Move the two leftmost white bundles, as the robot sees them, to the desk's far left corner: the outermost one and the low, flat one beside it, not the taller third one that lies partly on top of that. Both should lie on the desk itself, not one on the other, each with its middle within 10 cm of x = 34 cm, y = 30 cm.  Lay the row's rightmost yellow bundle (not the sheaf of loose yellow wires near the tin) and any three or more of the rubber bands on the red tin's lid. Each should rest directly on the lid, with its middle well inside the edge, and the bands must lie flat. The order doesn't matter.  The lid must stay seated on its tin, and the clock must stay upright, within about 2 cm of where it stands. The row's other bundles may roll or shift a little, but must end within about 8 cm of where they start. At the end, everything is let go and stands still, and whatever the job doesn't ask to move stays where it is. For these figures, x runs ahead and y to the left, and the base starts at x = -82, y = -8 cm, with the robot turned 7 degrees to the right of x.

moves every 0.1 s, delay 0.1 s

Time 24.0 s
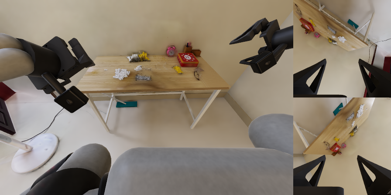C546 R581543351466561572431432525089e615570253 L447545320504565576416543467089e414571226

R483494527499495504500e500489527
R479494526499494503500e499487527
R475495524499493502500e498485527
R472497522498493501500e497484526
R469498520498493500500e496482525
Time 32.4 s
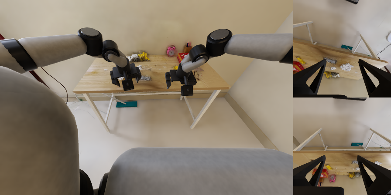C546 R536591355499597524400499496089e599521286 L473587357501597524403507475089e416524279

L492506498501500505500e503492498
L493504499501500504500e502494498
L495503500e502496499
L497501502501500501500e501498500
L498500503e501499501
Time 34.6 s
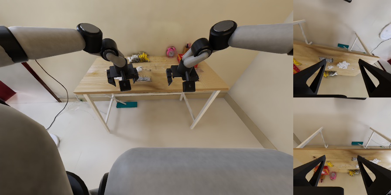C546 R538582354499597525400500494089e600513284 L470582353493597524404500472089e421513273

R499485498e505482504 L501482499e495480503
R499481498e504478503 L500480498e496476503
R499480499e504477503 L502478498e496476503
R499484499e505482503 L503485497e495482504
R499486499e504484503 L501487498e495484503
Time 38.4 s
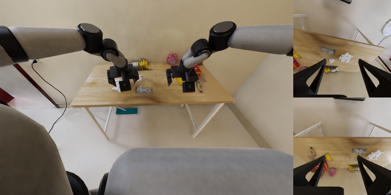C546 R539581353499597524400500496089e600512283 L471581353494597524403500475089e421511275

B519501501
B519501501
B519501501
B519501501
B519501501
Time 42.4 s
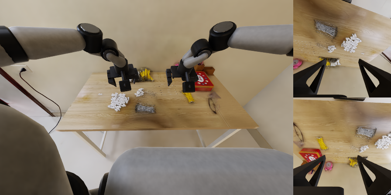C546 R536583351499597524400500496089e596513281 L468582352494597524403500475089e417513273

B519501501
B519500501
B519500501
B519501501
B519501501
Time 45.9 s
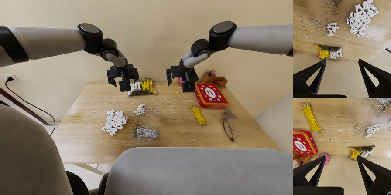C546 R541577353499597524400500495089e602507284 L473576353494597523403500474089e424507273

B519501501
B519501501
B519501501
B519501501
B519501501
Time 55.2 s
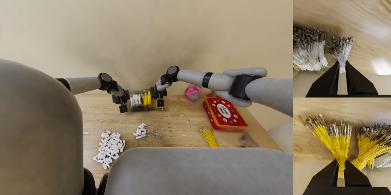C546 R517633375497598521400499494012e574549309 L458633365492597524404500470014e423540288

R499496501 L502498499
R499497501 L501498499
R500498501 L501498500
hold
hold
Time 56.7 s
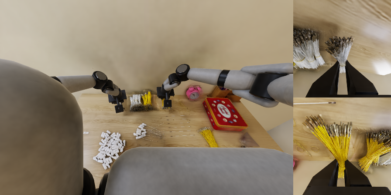C546 R527628370498598521400498497012e585544304 L454631363495597523404501473014e421537286

R533485484500503499500 L473492501501502502500
R527490493501504499500 L478494503
R522490492501503500500 L480496502
R525488488500502500500 L479497501501502501500
R531485485500503501500 L474497500
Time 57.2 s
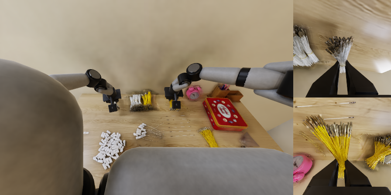C546 R538624364500598521400500500012e594538298 L447629363495597524403501475014e420535284

R525489493501503500500 L478498501
R523492493500503500500 L480499500500501501500
R525492491 L479500500
R533490488500503501500 L474500500500502501500
R526493493 L480501498
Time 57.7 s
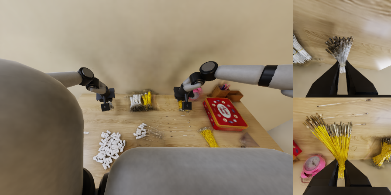C546 R552619359501598521400500504012e602532290 L437627364496597525402502479014e419534283

R524495494 L480501498
R526495494500501501500 L479500500500502501500
R537495493500503500500 L473500499
R528496496 L480501499
R525498496 L482501498500501502500
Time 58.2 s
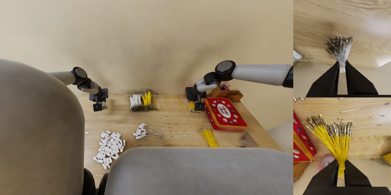C546 R567617356502598521400500509012e607527282 L428627364496597525402501481014e419534282

R529499496500501501500 L479501499500502501500
R539499496500503500500 L474500499500502501500
R531500497500504499500 L480501498
R526500497 L483501498
R529500497500502501500 L479501498500502501500
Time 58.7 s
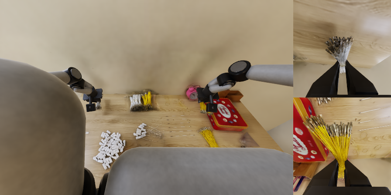C546 R580617354502598521401500511012e610524277 L419627364497597525401501484014e418535282

R539499496500504500500 L473501498
R530500496500503499500 L482502497
R526501496499502500500 L483502498499501501500
R529501497499502501500 L480501498499502501500
R539501496500503500500 L473501498500502502500
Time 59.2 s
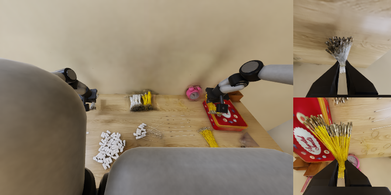C546 R593616353503598521401500514012e612523273 L411627364497597525401501486014e418536283

R528501495 L484502498
R526501495499503500500 L487505498
R530501496 L486507499499502500500
R538501496500503500500 L481508498
R526502495 L487507497
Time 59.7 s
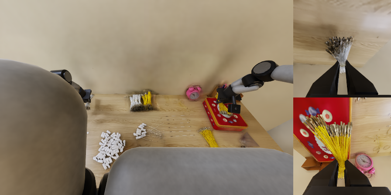C546 R609616352504598521402500518012e613523272 L402628364498597526401500489014e419539284

R524505495499503500500 L492509498500502501500
R524507497 L492510500
R527508496500502500500 L490511499
R519508495 L492509500500501501500
R512509498499502501500 L495507502
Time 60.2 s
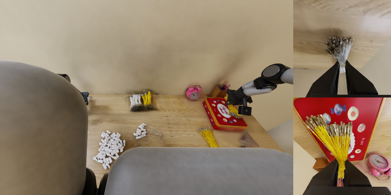C546 R621618350505598521402500521012e614525271 L397633362498597524400500490014e420542286

R511510500 L495507502
R506510499 L495507501e499510500
R501510499 L496506501e498510499
R503508500 L497507498499502501500
R504507500500501500500 L497507497
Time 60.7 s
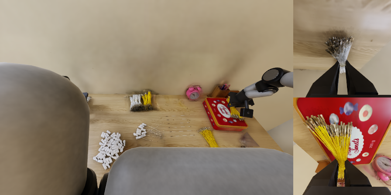C546 R626622349505598520403500523012e614527273 L395635364498597526400500491014e420546287

R503507500 L498505499
R504508500 L497505499
R503505501 L496503499
R500503500 L498502499
hold
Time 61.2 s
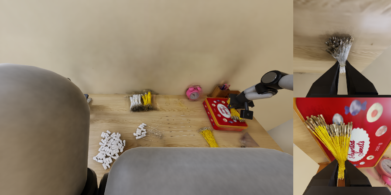C546 R628625349506598519403501524012e614529273 L395637363498597525400500492014e421547288

L498501500
L497501499
hold
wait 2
R500498501
R500499501
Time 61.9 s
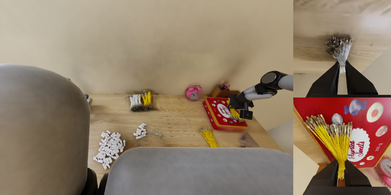C546 R627625349505598520403500524012e614529273 L395637363498597524400500492014e421548288

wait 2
R501498500
R501498500
R501498500500501500522 L500499500500500500520
R501498500500501500522 L500499500500500500520
R501498500500500500515 L500499500500500500514
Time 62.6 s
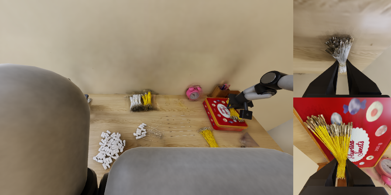C546 R627625349505598520403500524024e614529274 L394637363498597525400499492025e421548287

hold
hold
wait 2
R492479500 L503475498
R485459500 L506451497
R474465502500498499500 L515454500501500498500
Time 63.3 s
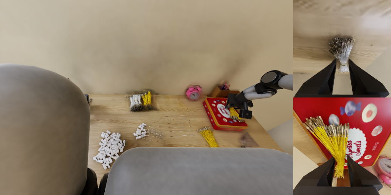C546 R625623348503598519403499524032e614528273 L396634362499597524400500493033e420546286

R470484503500497499500 L523470504502499498500
R464501498498497500500 L534490499499500497500
R473506496498498500500 L528499496498501497500
R473502500499498499500 L525497499499500497500
R469501500499498499500 L529496501500500497500
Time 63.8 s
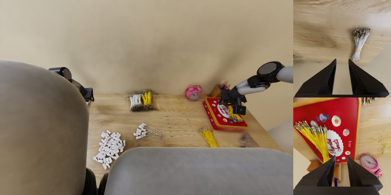C546 R612617349502598518402498521032e613524271 L408625363503596526400505494033e417537282

R461501500499496500500 L538498502500501497500
R470500501500497500500 L529498503
R473500500499498499500 L528497503500500497500
R469500499499498499500 L533497504500500496500
R461501500499496500500 L540498504500501496500
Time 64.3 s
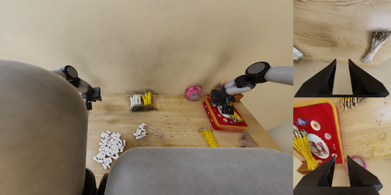C546 R597618349503599517402500519032e612524273 L421624364507596526401509492033e417536281

R469500501499497500500 L531498504
R472500500499498500500 L530498503501501497500
R468500499499498499500 L534498503501500497500
R462501499499496499500 L540498502500501496500
R469501499499496500500 L530498502500501497500
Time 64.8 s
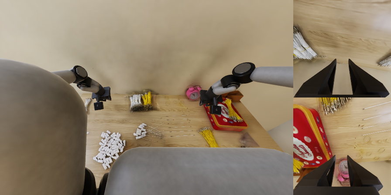C546 R582619349502599515401500515032e610525276 L438625366512596527401515493033e418537283

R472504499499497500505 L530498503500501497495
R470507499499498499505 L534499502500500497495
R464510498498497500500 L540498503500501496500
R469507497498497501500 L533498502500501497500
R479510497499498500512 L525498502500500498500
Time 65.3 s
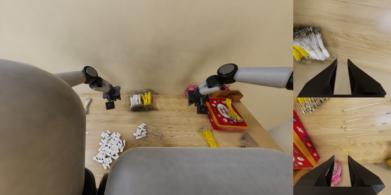C546 R567621351500599515401499510036e607528282 L453625367518595527402520494028e420538285

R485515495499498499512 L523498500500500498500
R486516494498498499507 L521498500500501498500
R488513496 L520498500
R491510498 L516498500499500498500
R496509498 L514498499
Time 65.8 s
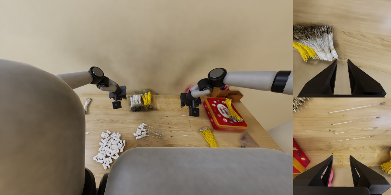C546 R559625350499599514400498508047e606531285 L461625368520594528403522494028e421540287

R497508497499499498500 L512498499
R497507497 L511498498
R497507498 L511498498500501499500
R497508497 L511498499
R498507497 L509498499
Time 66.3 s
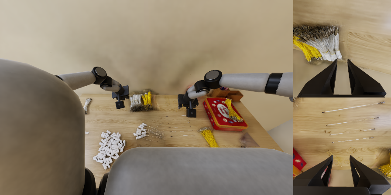C546 R556628351499599514400498507047e604533287 L466625369521594528403524494028e422540288

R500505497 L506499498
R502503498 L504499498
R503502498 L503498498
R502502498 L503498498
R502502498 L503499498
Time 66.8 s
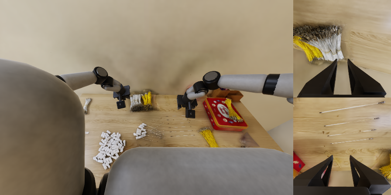C546 R555629350499599513400498507047e604534288 L467625369522594528403524495028e422541288

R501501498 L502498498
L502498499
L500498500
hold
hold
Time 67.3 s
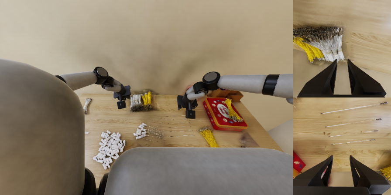C546 R556630350500599513400499507047e604535288 L468625368522594527403524495028e423541289

R490505504499499500500 L503510505499499499500
R481510507 L507520509499497499500
R482509504 L508517507
R484506505 L504514503
R487505509 L500511503
R487506509 L499510504
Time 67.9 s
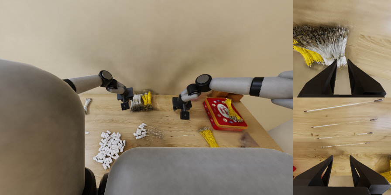C546 R550635351501599511400500506047e601539292 L471631371523594526404525493028e425545291

R488503504 L502507502
R496502503 L502507503
R501502503 L502509503
R501502503 L503511502
R499501502 L504510501
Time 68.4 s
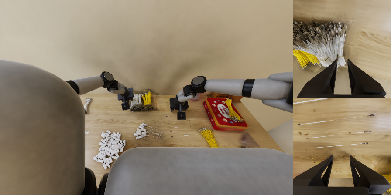C546 R547638352501599511400500506047e598542294 L471634373521594527403524492028e427548293

R499500503 L503506499499499502500
R499500503 L500504498499497506500
R499501503 L499502498499495508500
R500502503 L499501497498495509500
R500503503 L498501497498495509500
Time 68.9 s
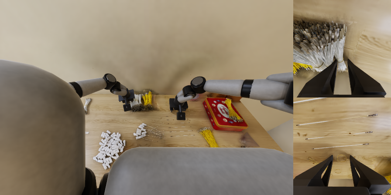C546 R546638352501599511400500506047e598542294 L470637373511596527402516486028e428549293

R502504502 L499501497498496508500
R502505502 L499501497498496508500
R502506502 L499501497498495508500
R502506502 L501500498499497505500
R502505503 L502500499
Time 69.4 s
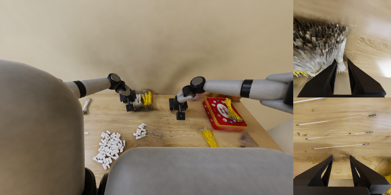C546 R546638352501599511400500505047e598542294 L468638372495597524403501477028e429548295

R502505503
R503506502
R503506502
R502505503
R502505503
R502505502
R502505502
R502505502
R502505502
R502505503
R502505503
R502504502
R502502502
R502502502501501501495 L500499500500501500495
R502502502501501501495 L500499500500500500495
R502502502501501501490 L499499500500500500490
R500499501500501501490 L499499500500500500490
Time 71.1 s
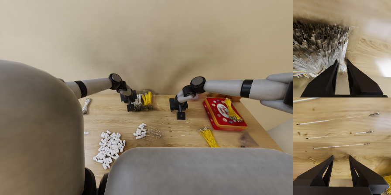C546 R547638353501599512400501505042e598542294 L469638371494597524403500477021e429548295

R499499500500501501490 L498499500500500500491
R499499499500501501490 L498499500500500500493
R499499500500501501490 L499499500500500500495
R498499500500500502490 L499499500500500500495
R498499500500500502490 L500499500500500500505
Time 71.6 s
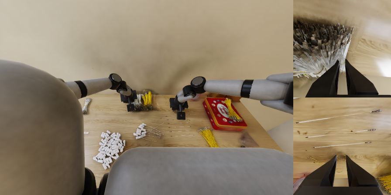C546 R547638354502599513400501506026e598543294 L469638371494597524403500477014e429548295

R498499499499500501495
R498499499499500501495
R498495499500500501495 L492498501500497500500
R498491500500500502505 L484498502500494500500
R498488500 L478497502500492500500
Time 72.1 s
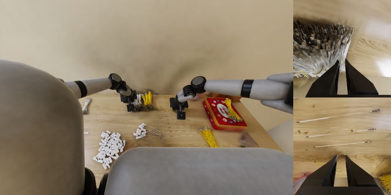C546 R547638354502599513400501506021e598542294 L468638371494597524403500476014e429548295

R497487500500500502505 L479497503500492500500
R499489500 L485497504500494500500
R500489502500500500505 L489495503500495500500
R500500500500500500505 L500500500500500500500
R500500500 L500500500500500500500
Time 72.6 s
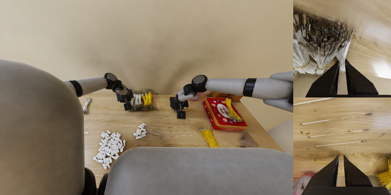C546 R546636353500599512400500507012e599541294 L463637372493597523405501469014e428547293

R500498500500500500505
R500496501
R500498500500500501505
R500498500500500501505
R499497500
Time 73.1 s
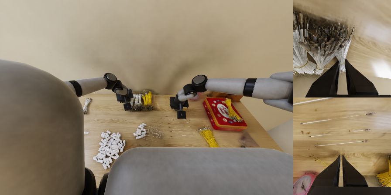C546 R547636353501599512400500506005e599541294 L462637372493597523405501469014e427547293

R499497501500500500505
R499498500
R500498500500500500505
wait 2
R499501504500500501540 L498499501
R499503509500500501540 L496499501500498500500
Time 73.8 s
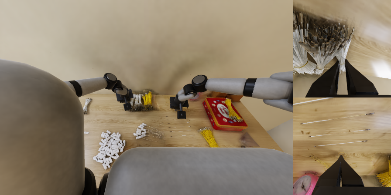C546 R547636353501599512400500507005e599541294 L462637372493597523405501468014e427547293

R500502508500500501536 L497499501
R497499505501500501516 L497499500
R497499501500500501506 L495498500500498500500
R498502500 L493496501500497500500
R498505500 L493496501500496500500
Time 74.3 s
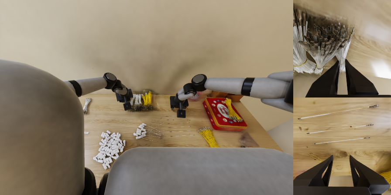C546 R547636355501599512400500507046e598542295 L462637372493597523405501467014e427547293

R499505501 L492495501500496501500
R499504501 L492494501500497501500
R499503502 L492493501500497501500
R499503501 L493492502500496501500
R499502501 L495493502501497500500
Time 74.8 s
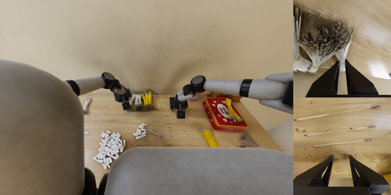C546 R547638355501599511400500507046e598543295 L459636372491597522407500463014e427546293

R499501501 L497496502
L498497501
L500497501
L500497501
L500497501
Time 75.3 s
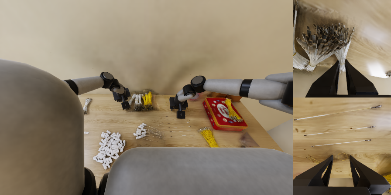C546 R547638355501599511400500507046e598543295 L457636372490597522408500461014e426545292

L500498501
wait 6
R499501501500500500495 L499497499498498507500
R499501501500500500495 L499495498496496515500
R499501501500500500490 L502494498496496518500
R498501501501500501490 L507495498496497516500
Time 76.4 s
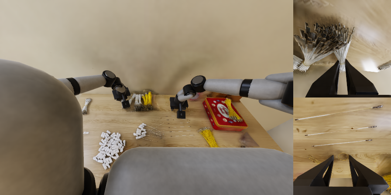C546 R548638355501599511400500507041e598543295 L455634373477595519411487456014e428545294

R497501501501500501490 L503495497495497517500
R495501501501500501490 L501494498495497518500
R494501501501500501490 L500495498496496518500
R493501501501499501490 L499495498496496518500
R494501501500499502490 L494495497496497517500
